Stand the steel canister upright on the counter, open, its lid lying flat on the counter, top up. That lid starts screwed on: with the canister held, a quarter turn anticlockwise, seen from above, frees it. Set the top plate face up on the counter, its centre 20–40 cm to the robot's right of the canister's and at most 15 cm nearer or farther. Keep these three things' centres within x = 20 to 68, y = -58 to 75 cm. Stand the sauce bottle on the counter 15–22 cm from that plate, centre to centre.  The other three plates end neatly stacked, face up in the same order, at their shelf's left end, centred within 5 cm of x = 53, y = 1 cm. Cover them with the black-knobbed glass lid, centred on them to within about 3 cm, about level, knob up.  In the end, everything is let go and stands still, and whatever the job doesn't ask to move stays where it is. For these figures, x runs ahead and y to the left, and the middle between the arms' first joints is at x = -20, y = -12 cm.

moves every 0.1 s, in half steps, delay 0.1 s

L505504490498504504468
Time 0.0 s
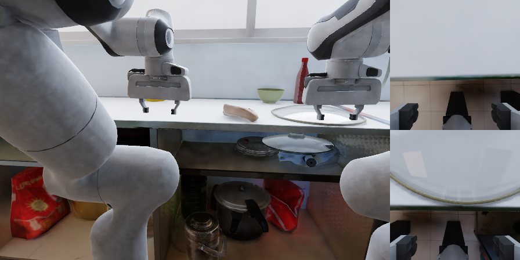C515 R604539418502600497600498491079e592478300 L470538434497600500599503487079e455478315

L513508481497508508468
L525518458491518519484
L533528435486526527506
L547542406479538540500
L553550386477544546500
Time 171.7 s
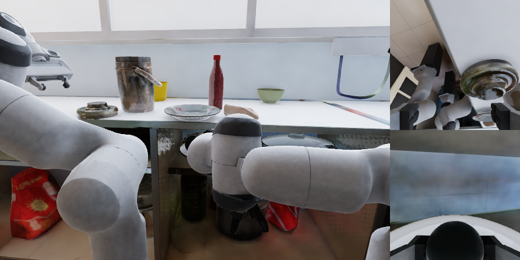C515 R519589526531522592595501467049e523554373 L378519453564572472540500592078e393508372

R502502496
R502502496
R502502498
hold
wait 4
R502500498500500498514
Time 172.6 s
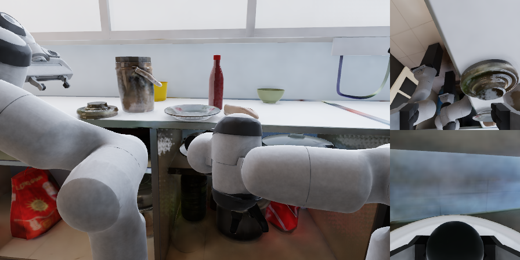C515 R519589526531522592595501467049e523553373 L378519453564572472540500592078e393508372

R502500498500500500510
R502500498500500500510
R502504496
R502520494
R501528492
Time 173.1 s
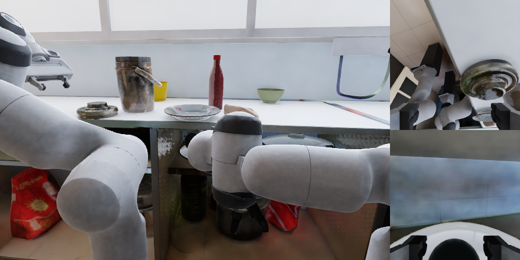C515 R519585527532521593595501468058e523552373 L378519453564572472540500592078e393508372

R501528492
R500522494498500500520
R500512496500500500520
R498504498502500500512
hold
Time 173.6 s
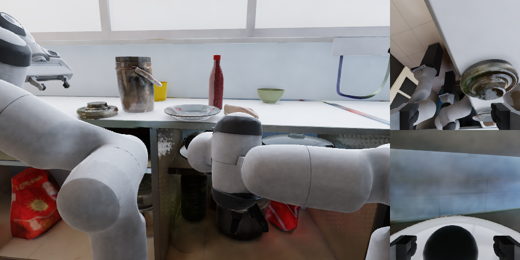C515 R519589526532523592594501467079e523553373 L378519453564572472540500592078e393508372

hold
hold
hold
hold
R497494486
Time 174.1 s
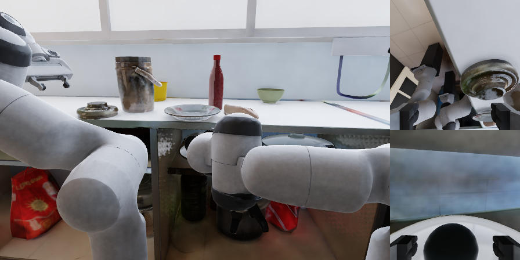C515 R519589526532523592595500467078e523553372 L378519453564572472540500592078e393508372

R492492471504500500500
R488490443506500500500
R484488421508500499500
R490490398508500499500
R499492384506500500500
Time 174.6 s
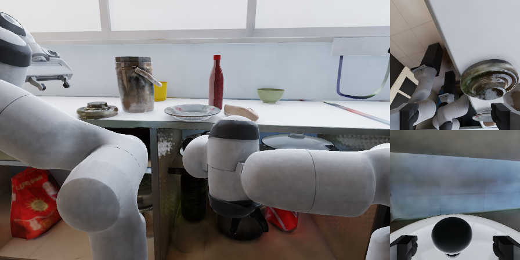C515 R517588519532521592594500467078e520554365 L378519453564572472540500592078e393508372

R513494363
R524496346
R530496339
R532498341
R531500359
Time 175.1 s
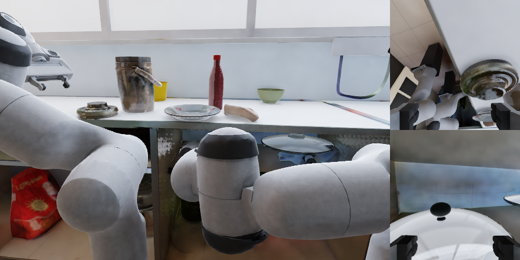C515 R517587494534518592594499466078e515554341 L378519453564572472540500592078e393508372

R529504377498496506500
R523508408496496506500
R519512430496496506500
R513518459494496504500
R506520479492496505500
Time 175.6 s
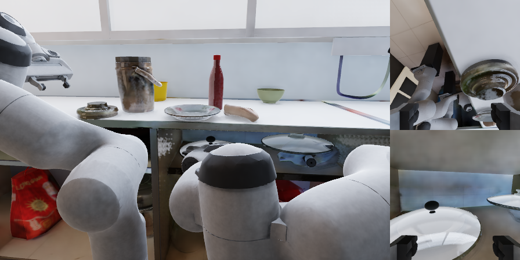C515 R521584475534515593594499466078e516554321 L378519453564572472540500592078e393508372

R503524492492496505500
R500524498492496507500
R498524498492496507500
R496524498492496507500
R498522500492498505500
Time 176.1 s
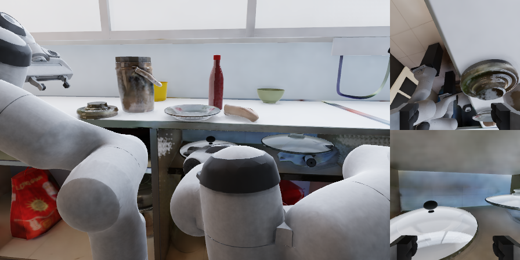C515 R522585473533515593594500466078e516554319 L378519453564572472540500592078e393508372

R500516500494498504500
R500508502
R500502504
hold
hold
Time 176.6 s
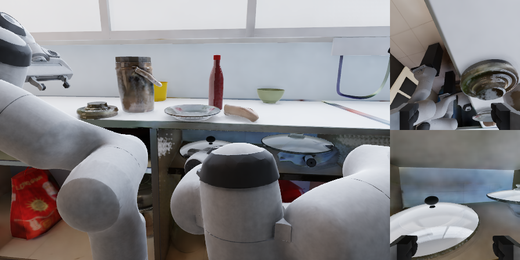C515 R522587473532518593595501468078e516553320 L378519453564572472540500592078e393508372

hold
hold
hold
hold
hold
hold
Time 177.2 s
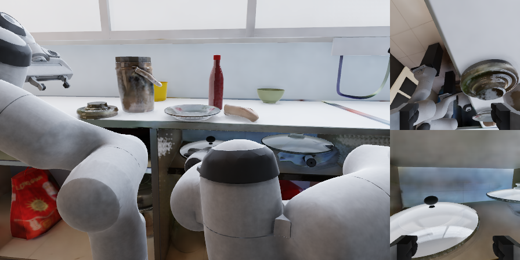C515 R522587473532519593594502467078e516552320 L378519453564572472540500592078e393508372

hold
hold
hold
hold
hold
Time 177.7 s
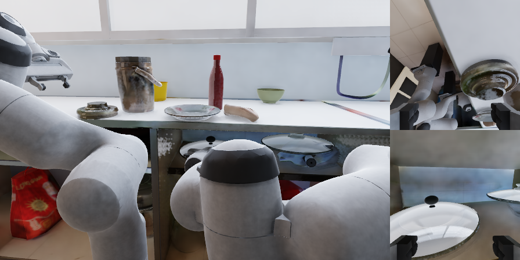C515 R522587473532519593595501468078e516552320 L378519453564572472540500592078e393508372

hold
hold
hold
hold
hold
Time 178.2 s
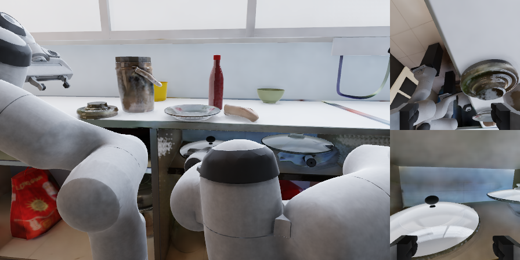C515 R522587473531519593595501468078e516552320 L378519453564572472540500592078e393508372

done
